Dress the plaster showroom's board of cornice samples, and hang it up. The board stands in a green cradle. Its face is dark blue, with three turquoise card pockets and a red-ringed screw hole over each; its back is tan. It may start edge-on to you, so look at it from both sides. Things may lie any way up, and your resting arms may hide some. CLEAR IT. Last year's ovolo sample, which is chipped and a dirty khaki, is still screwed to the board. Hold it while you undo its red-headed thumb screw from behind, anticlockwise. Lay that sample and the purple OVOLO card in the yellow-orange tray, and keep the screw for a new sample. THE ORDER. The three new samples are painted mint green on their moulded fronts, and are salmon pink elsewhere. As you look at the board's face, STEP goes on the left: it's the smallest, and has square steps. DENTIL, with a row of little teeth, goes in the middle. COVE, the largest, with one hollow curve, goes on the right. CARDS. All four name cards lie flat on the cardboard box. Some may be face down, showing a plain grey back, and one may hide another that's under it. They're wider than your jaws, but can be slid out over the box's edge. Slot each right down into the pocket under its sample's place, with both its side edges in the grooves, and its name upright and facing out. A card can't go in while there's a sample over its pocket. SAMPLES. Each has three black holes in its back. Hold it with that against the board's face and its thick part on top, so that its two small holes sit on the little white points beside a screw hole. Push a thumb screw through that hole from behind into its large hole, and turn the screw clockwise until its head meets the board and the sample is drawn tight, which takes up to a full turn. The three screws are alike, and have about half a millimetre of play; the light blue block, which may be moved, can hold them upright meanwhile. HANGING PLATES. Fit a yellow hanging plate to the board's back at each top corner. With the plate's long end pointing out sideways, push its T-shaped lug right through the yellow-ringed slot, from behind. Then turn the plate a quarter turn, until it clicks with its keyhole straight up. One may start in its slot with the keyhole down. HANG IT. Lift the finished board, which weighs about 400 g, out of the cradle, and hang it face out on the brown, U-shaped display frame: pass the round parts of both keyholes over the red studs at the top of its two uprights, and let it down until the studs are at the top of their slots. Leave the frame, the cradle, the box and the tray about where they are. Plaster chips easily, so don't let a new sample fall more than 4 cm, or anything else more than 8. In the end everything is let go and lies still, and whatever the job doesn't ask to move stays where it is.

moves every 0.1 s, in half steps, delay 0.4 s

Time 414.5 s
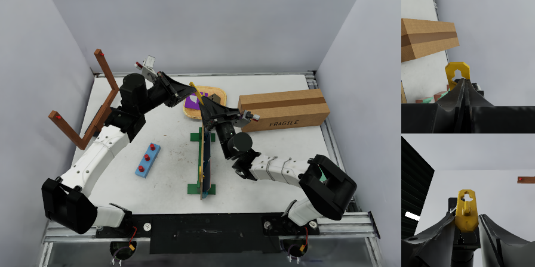C559 R499655378470472591468593517026 L489649385572514568536409480000

R491492492502494500490 L495518505494498501500
R491492492502494500490 L495518505494498501500
R491492492502494500490 L495518505494498501500
R491492492502494500490 L495518505494498501500
R491494492502494500490 L495516505494498501500
R491492492502494500490 L495518505494498501500
R491492492502494500490 L495518505494498501500
R491494492502494500490 L495518505494498501540
R491492492502494500490 L495516505494498501540
R491494492502494500490 L495516505494498501540
R496486491503494505490 L493518505493498503519
R496484491505494505490 L493518505493498503514
R498478491507496507490 L493520505493498503507
R500474490508496510490 L495520503493498503500
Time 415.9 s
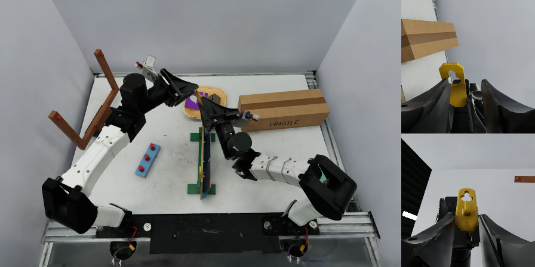C559 R498656378469474592469594516026 L489649385572513568536409479040

R500474490508496510490 L495518503493498503500
R500474490506496509490 L496520501493498503500
R500476492506496509490 L496520501493498503500
R500476492506496509490 L496520501493498505500
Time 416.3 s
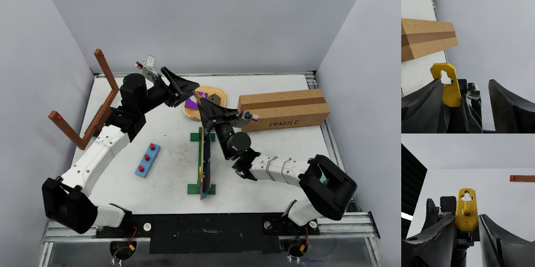C559 R497658378468476592471595515026 L490649385572513568535409479055

R500478492507496507490 L498524500491500504500
R502478492507496507490 L498526498491500506500
R502478492507498507490 L485524485491500506500
R502480492507498507490 L474524475489500506500
R501480494505498507490 L468524467489500506500
R503488496 L471532470487502506500
R507498505 L472542478486500508500
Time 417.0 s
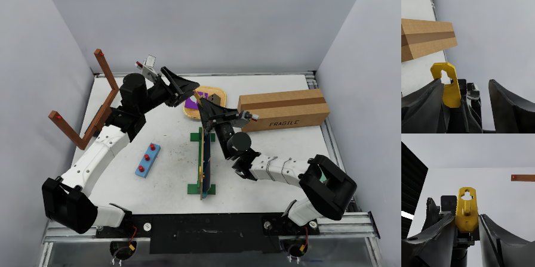C559 R497657378468475591470594515026 L490649385573512568535409479055

R513506515496510501490 L472546485484498507500
R515508517496510499490 L472546485484498507500
R517508518494512499490 L470544484486496508500
R515522525489514494490 L474522479493498505500
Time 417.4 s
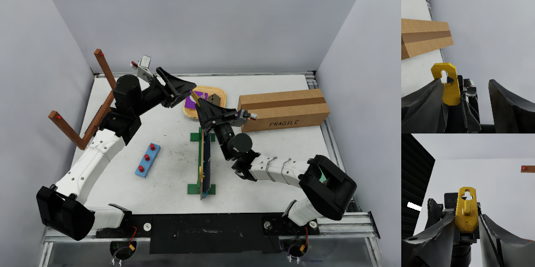C559 R495654375464470588467593518026 L487645381573510567534409476055

R515530529487514491490 L475500473
R515526527489514494490 L473496470
R514524525489514494490 L479498473
R509520518491510494490 L484500477
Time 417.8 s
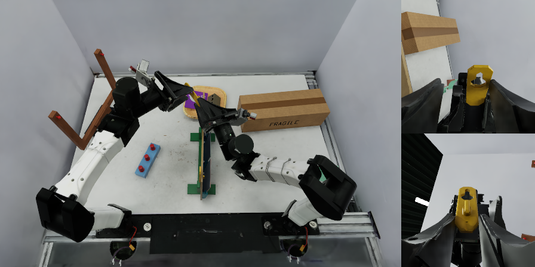C559 R495651373463466586463591520026 L485650381572515568536408483055

R506514513495506495490 L490502480
R505506507 L492504480
R503500505 L492502480
R500496500 L492502480
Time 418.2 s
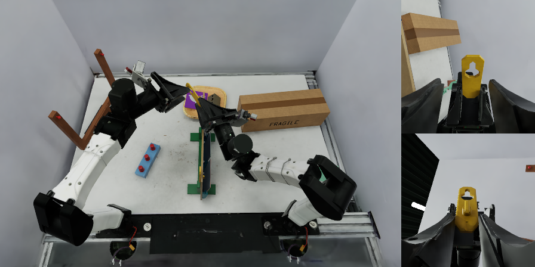C559 R496653375465469589465592518026 L482650380570515569536408483055

R498496498 L493500482
R498496498 L496498487
R498496498 L500498492
R498496498 L500504498
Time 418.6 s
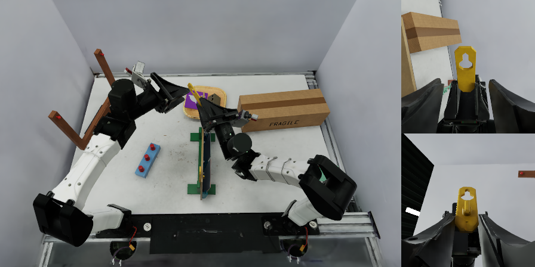C559 R497655376467472590467593517026 L482650380570516569537408484055

R498496498 L500506500
R498496498
R498496498
R498496498
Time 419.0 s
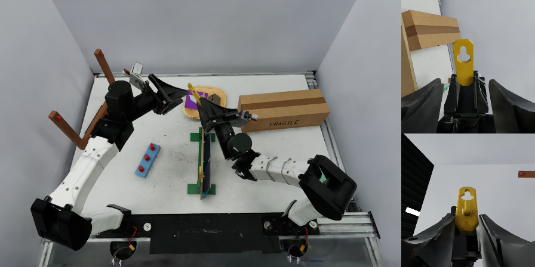C559 R497655376467472590467593517026 L481649378571516568537409482055

R498496498
R498496498
R498496498
hold
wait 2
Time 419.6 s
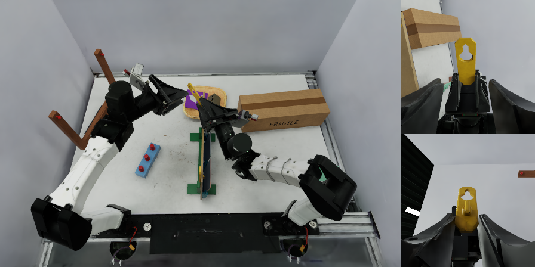C559 R497655376467472590467593517026 L481650377571516568537409483055

hold
hold
L510500514498502500500
L517500526494506499500
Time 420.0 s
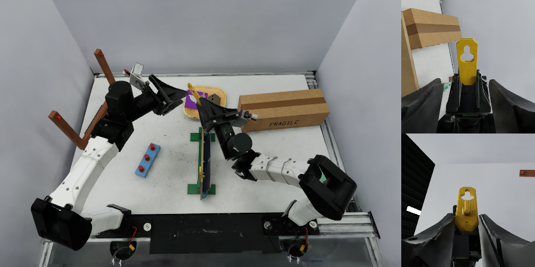C559 R497655376467471590467593517026 L481650377571516568537409483055

L525502531496506499500
L528494532
L521482516
L522468510507504495500
L522464512509502496500
L526466515509502496500
L524470513507502495500
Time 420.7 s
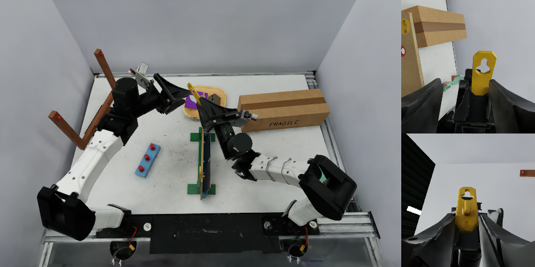C559 R497654376467471590467593517026 L483655382572521566538409488055

L524472511507502495500
L524470511507502495500
L528468514507502495500
L528470514507502495500
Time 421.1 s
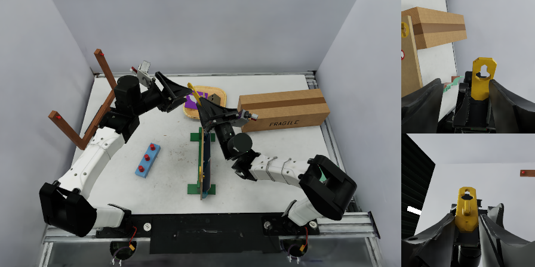C559 R497654376467471590467593517026 L484655383572521566538409487055

L524470511507502495500
R496502497 L519470506507500495500
R494502497 L517470505507500495500
R494502497 L517470505507500495500
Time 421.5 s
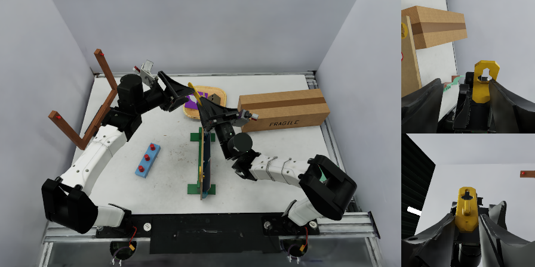C559 R497654376467471590467593518026 L486656384573522565539409488055

R494502497 L518470503507500495500
R494502497 L516472503507500495500
R491506496 L511480504505500497460
R489508494499496496490 L506488503503500496460
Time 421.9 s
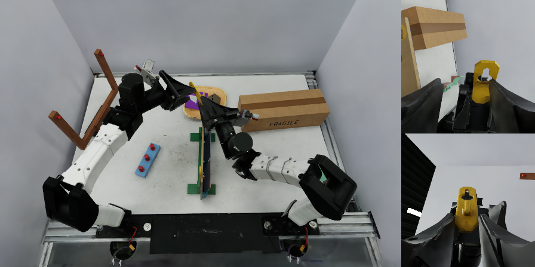C559 R498654377468471590467593518026 L486656385573522565538409487055

R493506497 L499498504500500498460
R495502495 L493510505496498501475
R495502495 L493512505496498501475
R494502497 L495510503496498501475
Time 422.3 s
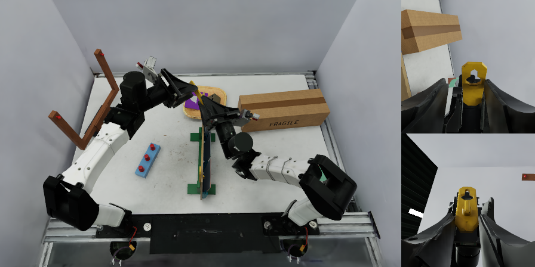C559 R498654377469470590466592518026 L489652385574519565537408484044

R496502497 L496510501
R496502497 L498510502
R496502497 L498510502
R496502497 L498510500
R496502497 L500510500
R496502497 L500510500
R496502497 L500510500
R496502497 L500510500
R496502497 L498510500
R496502497 L500510500
R496502497500498500522 L500508500
R496502497500498500522 L500508500
R496502497500498500521 L500508502
R516502513498506500500
R528502526498512502500 L500486492506502499490
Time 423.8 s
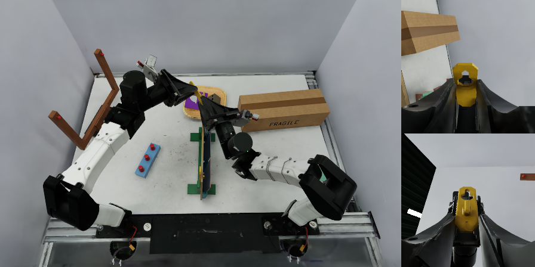C559 R498654377469471590466593518026 L489651385574517565536408483026

R526502523498512502500 L500484492509504498490
R523502519498512502500 L500484492507502497490
R520500514500512502500 L499484494507502497490
R519496510499512504500 L499480494509502498490
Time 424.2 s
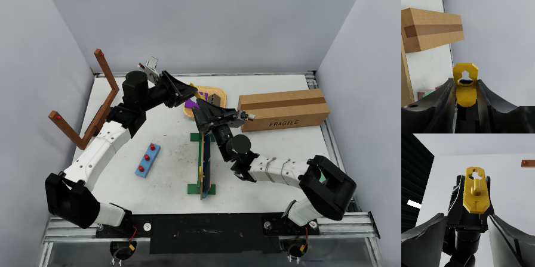C559 R494654373462471588466593516047 L489654386573521565538408487026

R523502484500510502500 L508474477507514495490
R530510461502508502500 L520474459504526491490
R518524428503496494500 L516482481495546485490
R500538404507482485500 L506490509488560479490
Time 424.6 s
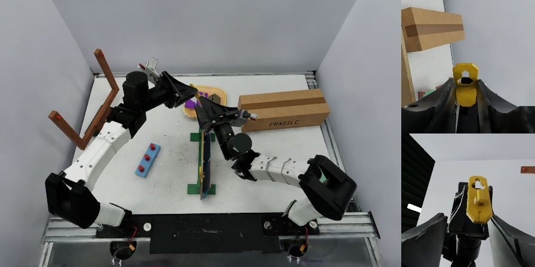C559 R496654375465471589467593517047 L489655386573521565538408488026

R481524429521472467460 L487522577480566476490
R475508463533466453460 L476550626475570473490
R483482505551464438466 L480590616472570474490
R494472531561464426495 L484616584474570475490
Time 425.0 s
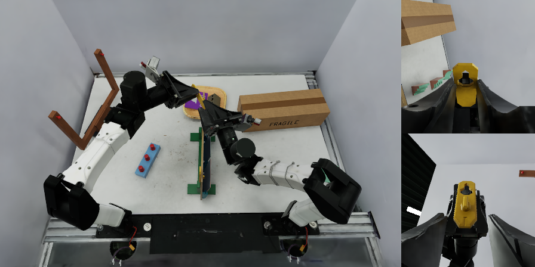C559 R499656371467471590468593518047 L491651383581516556532407482026

R496446540572462422500 L491628555476562479490
R492424533582458422500 L493624556481554480490
R489440526586458421500 L508598544489542486490
R490478531587462419500 L516580534490530490490
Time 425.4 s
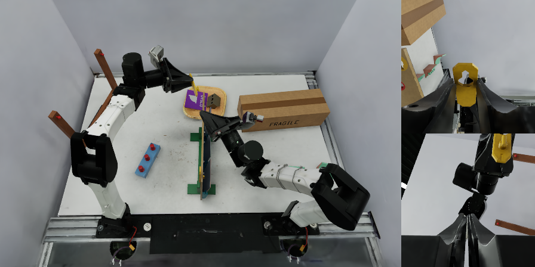C559 R499657369451468581485595528000 L486664405594512532516402490026

R488562540577466417500 L512540512493520495490
R491624547569468418500 L510504502501514496490
R491672545560470422500 L504488501503508496490
R494684542557470425500 L502492500502506498490
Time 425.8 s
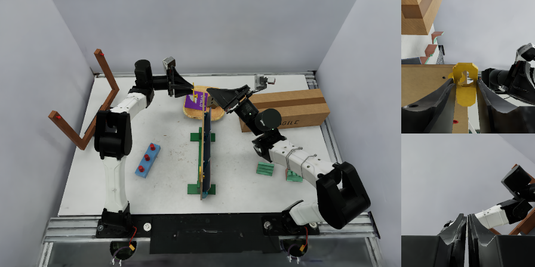C559 R503641379432459561509577563000 L487686415599505509505400500026

R499678538558472432500
R504670542561472434500 L504504503496504501490
R505652546556476442500 L504506503494502501490
R504644552547480448500 L504512503492502500490
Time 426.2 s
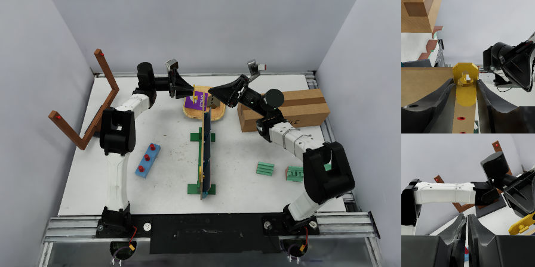C559 R504659389412476541525549583000 L488689416600503504503400500026

R483608537534484462500 L504518503492500500490
R461576521526484472500 L502514502492500500490
R466546506513488484500 L502506500
R473524495508490491500 L502496498
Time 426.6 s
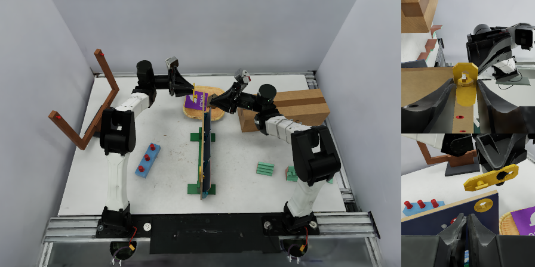C559 R505683397404496527526518595000 L488687416600502503502400497026

R483516491503492496500 L502494498
R489512494498494498500 L502494498
R489512494496494497500 L502494498
R489512494496496497500 L502494498
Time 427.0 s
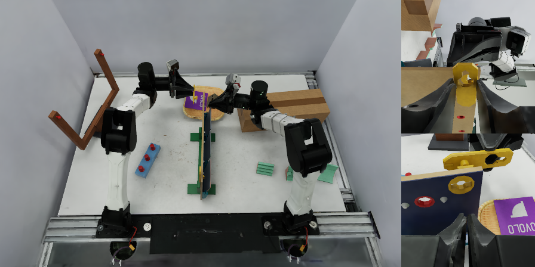C559 R503694403403506523523502597000 L488690416600503502503400502026

R489510494496496499500 L500494498
R491508492 L500494500
R495504495 L500496500
L500496500
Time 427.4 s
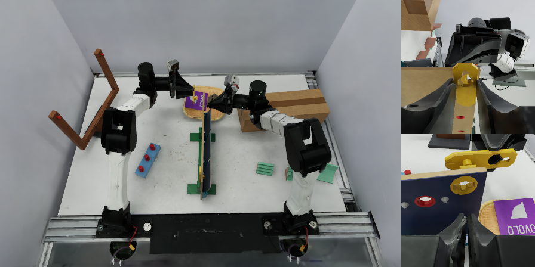C559 R502694402403506522522500597000 L488690416600503502503400502026

L500496500
L500496500
L500496500
L500496500
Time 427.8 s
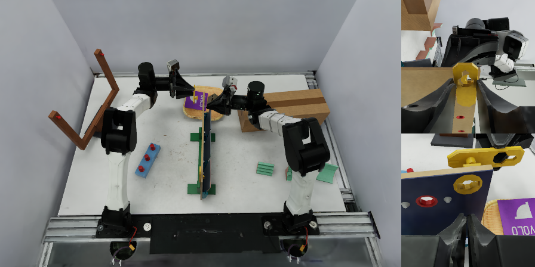C559 R501696402402507520521501598000 L488690416600503502503400502026

L498496498
L498496498
L500496498
L500496498
L500496498
L498496498
L500496498
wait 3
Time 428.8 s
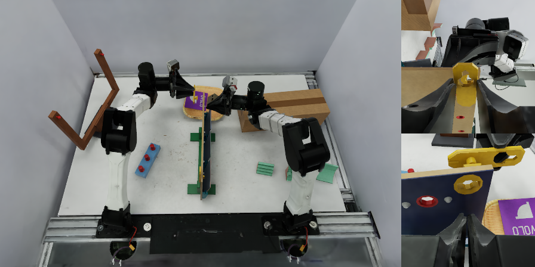C559 R501696402402507520521502598000 L488690416600503502503400502026

hold
R496500501 L503496494504500503490
R494500501 L508496489
R490500500 L512496488503498505490
R488500500 L516498489
R487500502 L516502493502498502490
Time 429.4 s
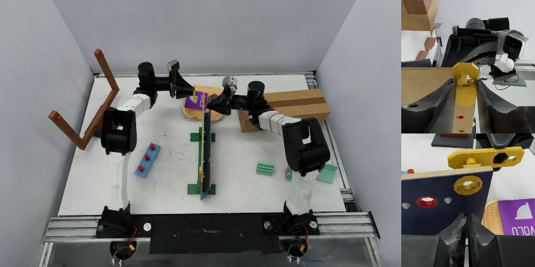C559 R501696402402507520521501598000 L488689416600503502503400502026

R491500504 L515510497
R495500507 L514516501
R498500510 L514514503
R498500510 L510512502
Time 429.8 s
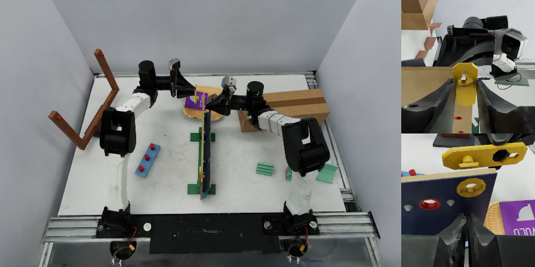C559 R500696401402507519520501598000 L490687414600504502504400499026

R498500508 L506512503
R498502508 L501512504
R499502504 L499512504
R499504504 L499512504
